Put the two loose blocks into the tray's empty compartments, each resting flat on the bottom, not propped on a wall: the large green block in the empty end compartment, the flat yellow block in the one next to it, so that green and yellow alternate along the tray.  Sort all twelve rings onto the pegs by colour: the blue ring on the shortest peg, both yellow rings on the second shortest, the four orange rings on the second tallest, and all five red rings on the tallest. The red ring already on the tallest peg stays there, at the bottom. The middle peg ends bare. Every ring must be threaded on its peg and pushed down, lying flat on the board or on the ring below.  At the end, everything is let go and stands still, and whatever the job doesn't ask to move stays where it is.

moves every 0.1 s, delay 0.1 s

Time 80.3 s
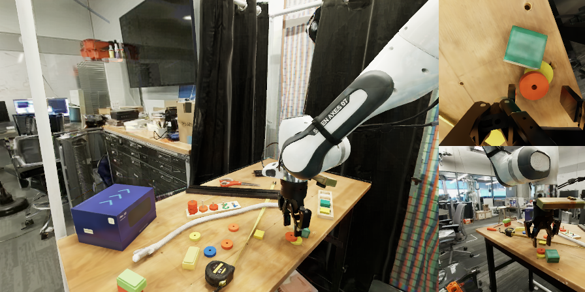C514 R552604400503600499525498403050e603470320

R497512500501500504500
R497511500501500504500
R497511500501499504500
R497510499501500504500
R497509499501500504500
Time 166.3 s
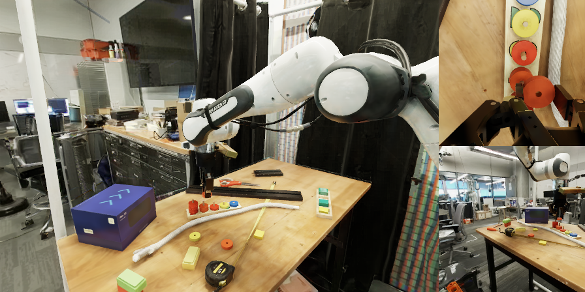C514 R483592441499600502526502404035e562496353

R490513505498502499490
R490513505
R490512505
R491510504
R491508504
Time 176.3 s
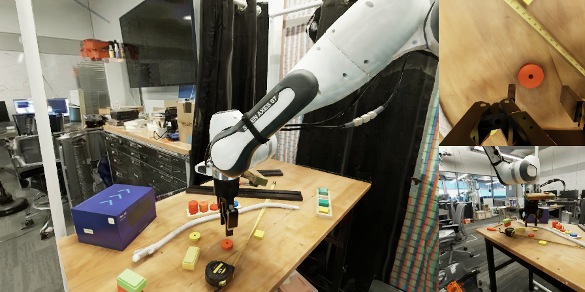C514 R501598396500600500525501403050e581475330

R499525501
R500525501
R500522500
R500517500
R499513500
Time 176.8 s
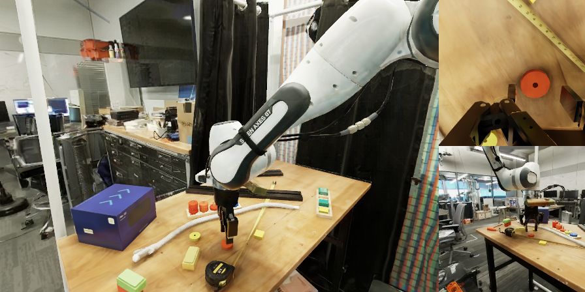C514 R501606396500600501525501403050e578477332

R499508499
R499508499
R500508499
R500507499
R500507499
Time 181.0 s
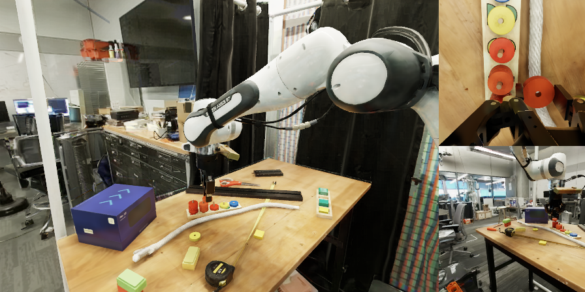C514 R484592435499600499525500403035e564492350

R492499522
R494502518
R496504514
R497505511
R498505509
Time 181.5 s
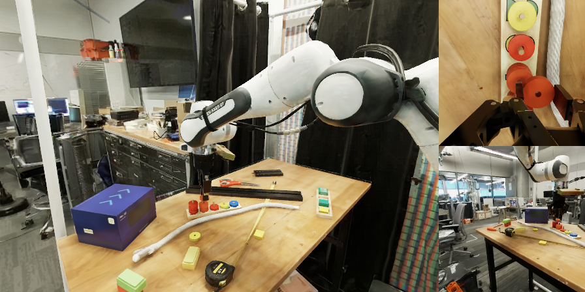C514 R482594440499600499525500403035e561497354

R499504509
R499504509
R499504509
R499501508
R500499507
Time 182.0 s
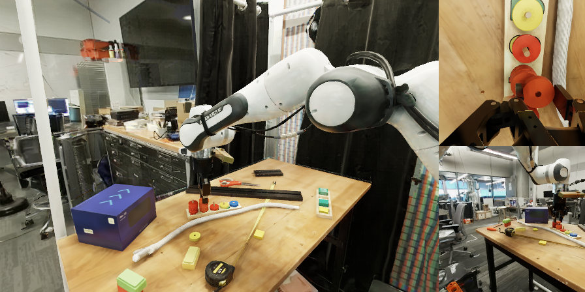C514 R481597441500600499525499403035e560500355

R500496507
R500496506
R501496506
R501496506
R501497505
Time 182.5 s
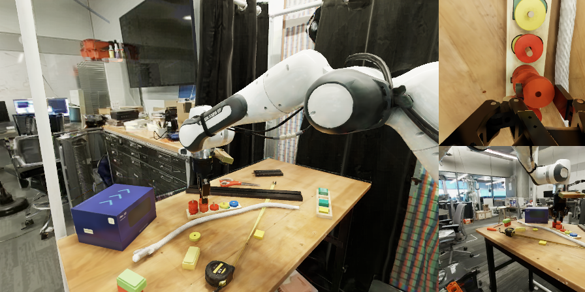C514 R481597442499600499525499403035e559500356

R501498503
R501499501
hold
hold
hold
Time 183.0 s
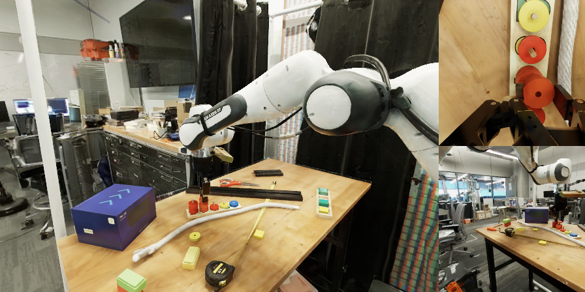C514 R481597442500600499525499403035e559501356

hold
R499501501
R497502503
R497503503
R498503502
R499502502
R499501501
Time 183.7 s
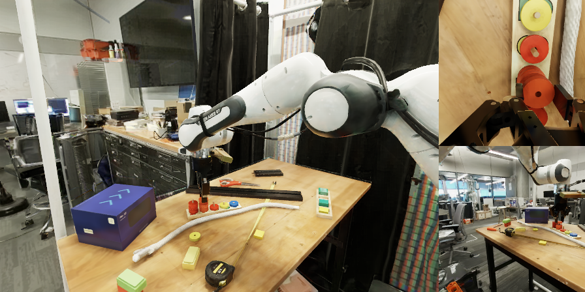C514 R480597443500600499525499403035e558502356

hold
R500501500
hold
R500501500
R500501500
R500501500
R500501500
R499502500
R499502501
R499502501
R500503501
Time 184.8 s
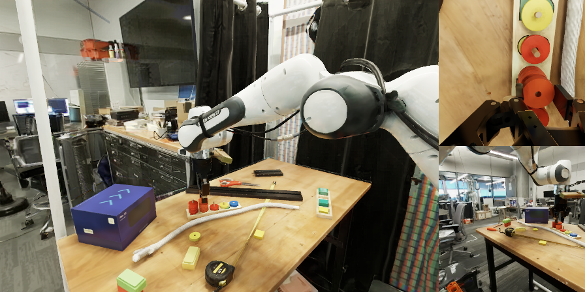C514 R480598443500600499525499403035e558502357

R499504501
R499503501
R499503501
R499502501
R499501502
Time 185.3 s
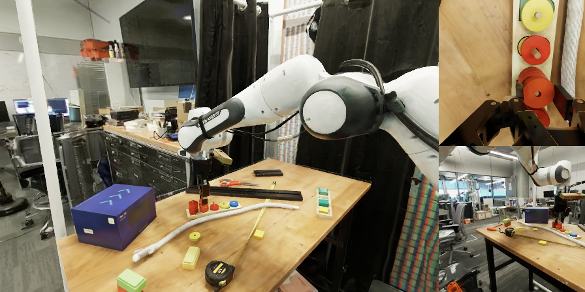C514 R480599443501600499525499403035e558503357

R499501502
R499500502
R499500502
R499500501
R499500501
R499500501
R499500501
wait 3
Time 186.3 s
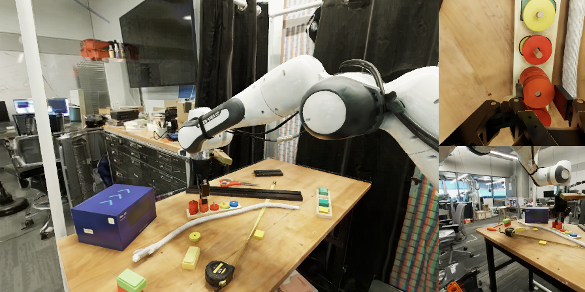C514 R480599443500600500525500403035e558503357

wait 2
R501503498
R502504497
R502504497
R502503497
R502502497500500500516
R502501497500500500516
R502497496500500500516
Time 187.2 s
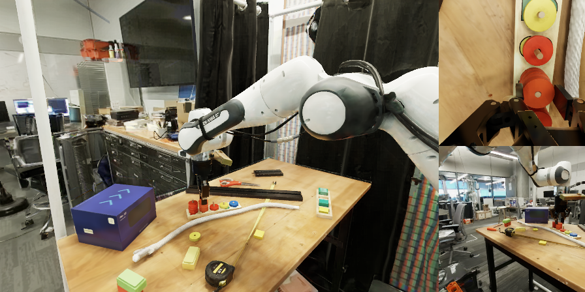C514 R480600444500600500525500403043e558503357

R502492497500500500507
R505477498
R507465499
R515468501
R522476501
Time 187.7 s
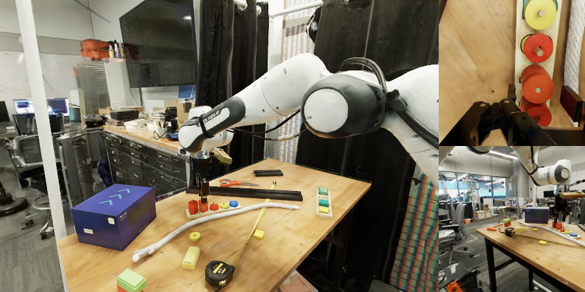C514 R480595444498600502524502403051e559501356

R525487500498499498500
R525497499497499497500
R522501498497498498500
R519502497497497498500
R517502497498497499500
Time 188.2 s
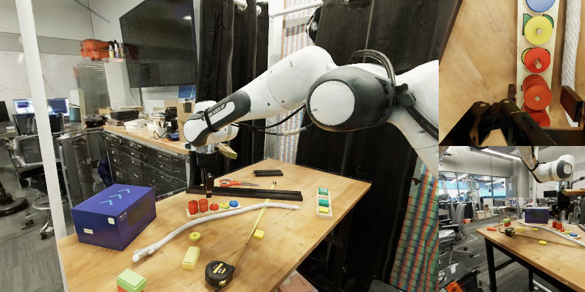C514 R485594446499600501523501403051e561499356

R515500498498497499500
R514500499
R512498500
R510497500
R507495500
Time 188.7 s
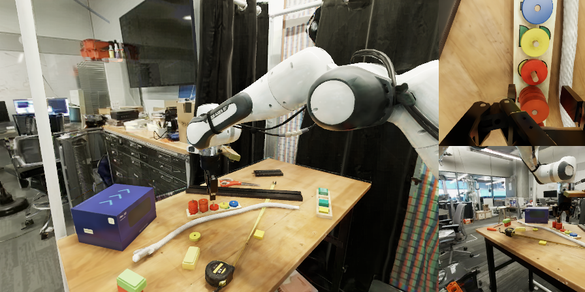C514 R488597446501600500523500403051e562499356

R506494499
R505494499
R505495499
R503497499
R502499499
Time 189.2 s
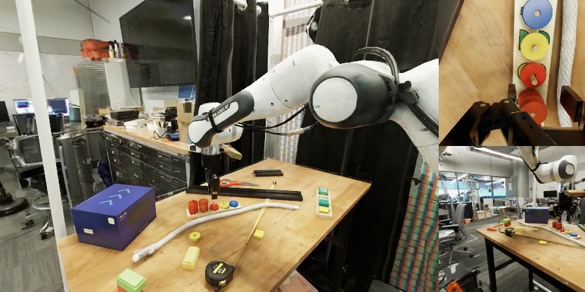C514 R490595446500600500525500403051e562498356

hold
R499501499
R498501499
hold
hold
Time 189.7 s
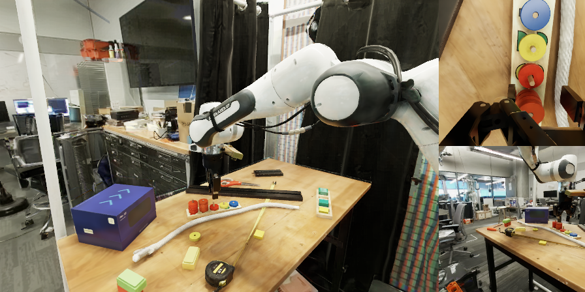C514 R490595445500600499525499403051e563497356

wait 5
R499510501
R499518501
R499524502
R499526502
R499524502
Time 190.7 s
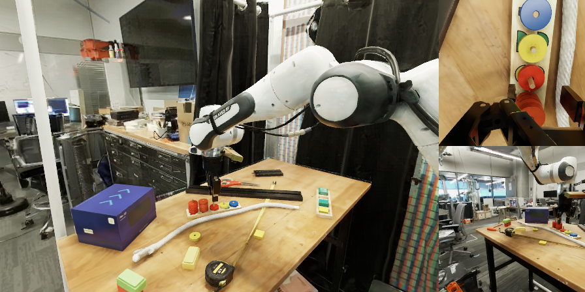C514 R490599445500600499525499403051e562498356

R499520502
R499516502
R499511502
R498510502
R498511502
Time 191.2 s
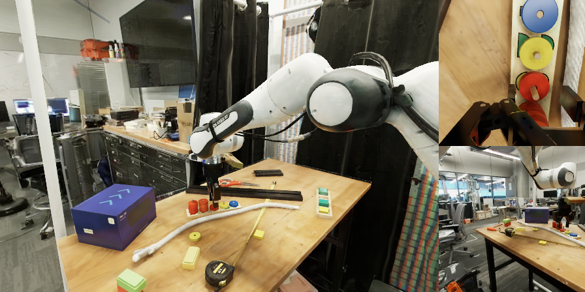C514 R490604445501600499525499403051e561500357

R498510502
R499510502
R499509502
R499508502
R498507502
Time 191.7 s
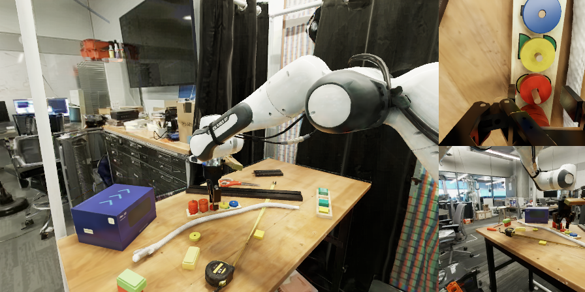C514 R490606445501600499525499403051e561500357

R498506502
R498505502
R498505502
R498504502
R499504502500501500471
R499503501500501500471
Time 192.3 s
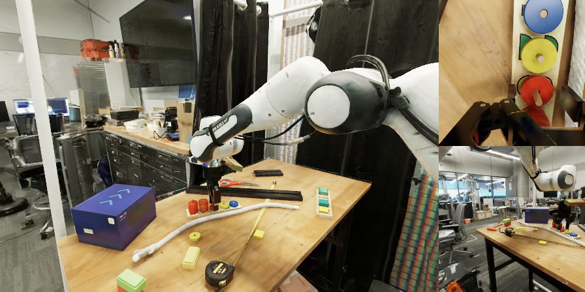C514 R490607445501600499525499403048e561501358

R499501501500501501474
R498500501500501501484
R499500500500501500486
R499500499500501500486
R499500499500501500486
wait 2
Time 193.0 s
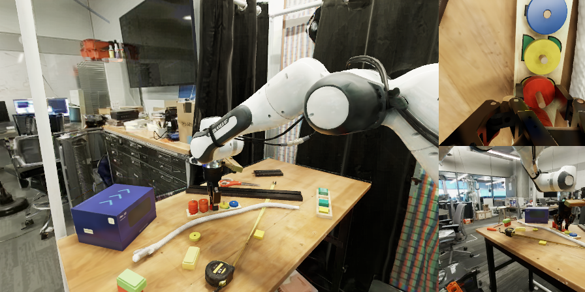C514 R490608446500600500525500403035e561501358

hold
hold
hold
hold
hold
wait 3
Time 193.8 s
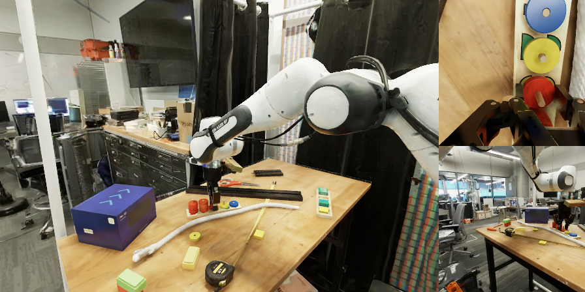C514 R490608446500600500524500403035e561501358

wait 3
R503497500
R506495500
R506490499
R506486499
R505481498
R505478497
R505476497
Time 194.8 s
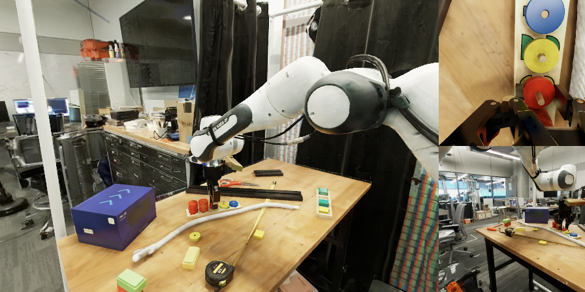C514 R490605447499600501524501403035e561500357

R506476495
R507477494
R507477494
R508477494
R507477495
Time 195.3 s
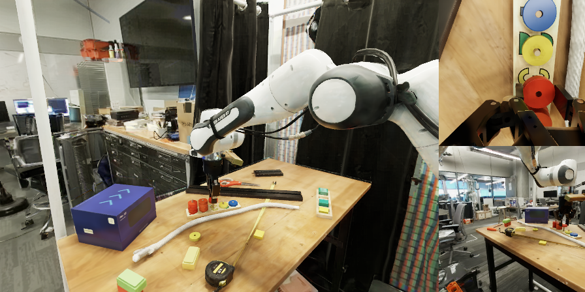C514 R489599447498600502524502403035e562498356

R502469494
R497462492
R487466489
R479473487
R473483486
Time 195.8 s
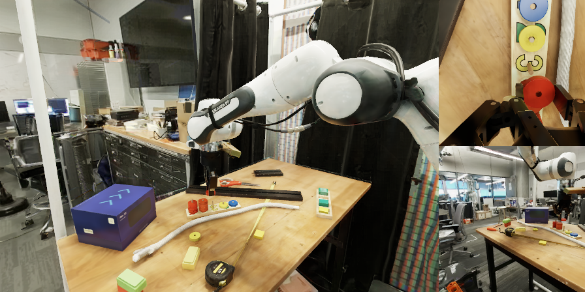C514 R485590444498600501524502403035e562497354

R471491487498500497490
R479497492499500497490
R481502495
R484504498
R485503498
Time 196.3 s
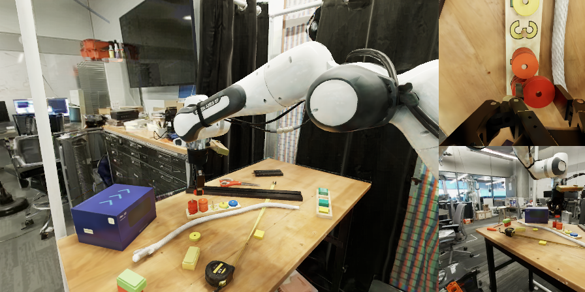C514 R475589440498600501524502403035e558500354

R490500499
R495502501
R499504502
R500505503
R500506502
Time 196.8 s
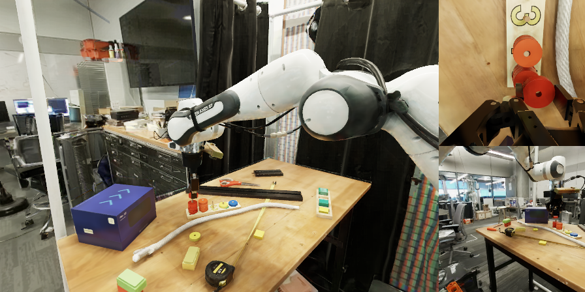C514 R471591439498600501524501403035e556503354

R500506502
R499506502
R499504502
R500502503
R500499503
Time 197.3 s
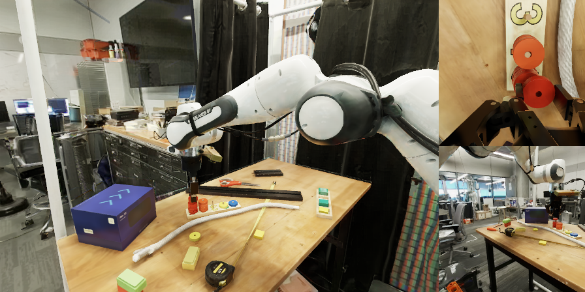C514 R471595439499600500524500403035e555504355

R501497503
R501497503
R501497503
R502498502
R503498502
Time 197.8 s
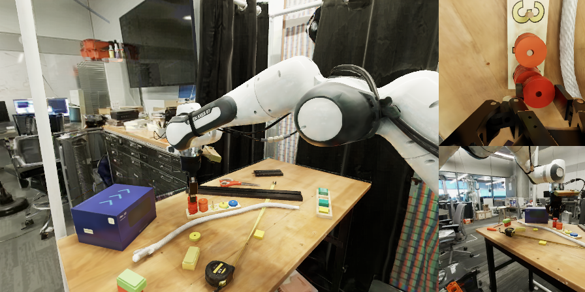C514 R470594439499600500524501403035e555505356

R504499502
R504499502
R502500501
hold
hold
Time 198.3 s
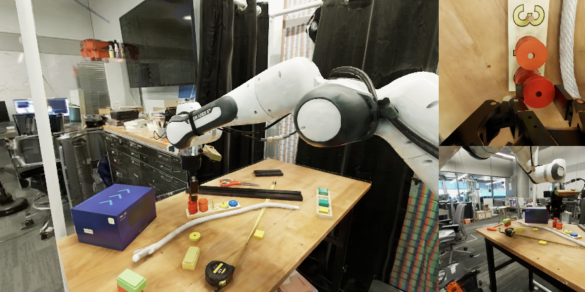C514 R471594440500600500524500403035e555506356

hold
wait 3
R499501502
R497503504
R497504504
R497504504
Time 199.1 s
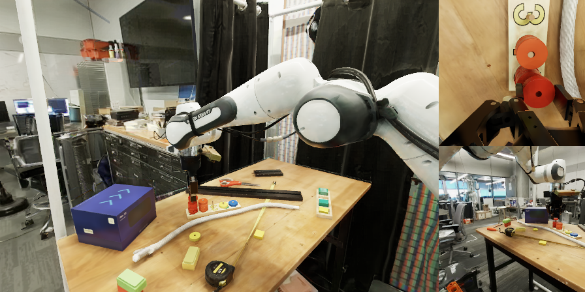C514 R470594440500600500524500403035e554506356

R498503503
R499502502
R500501502
hold
hold
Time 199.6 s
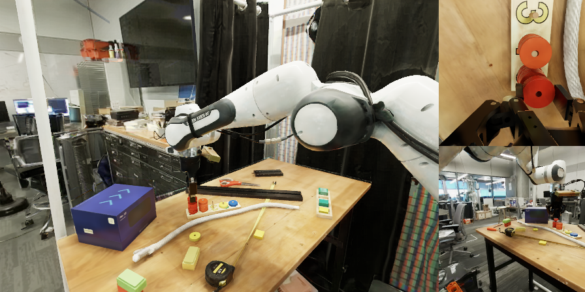C514 R470595441501600500524500403035e554508357

R500501501
hold
R499501500
hold
R499501500
hold
R499502500
R499502500
R499503500
R499504500
